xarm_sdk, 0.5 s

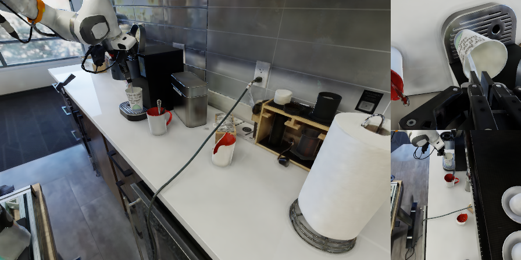R 573 327 230, 26 20 -94, 18 95 25, 10. Camera 249 -579 530, 53 66 -54, 78 -62 0
arm.set_servo_cartesian([573.5, 327.3, 230.1, 165.0, 12.1, 166.3])
arm.set_gripper_position(98)

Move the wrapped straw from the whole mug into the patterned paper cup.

arm.set_servo_cartesian([586.1, 332.6, 209.2, 163.5, 13.0, 166.5])
arm.set_gripper_position(2)
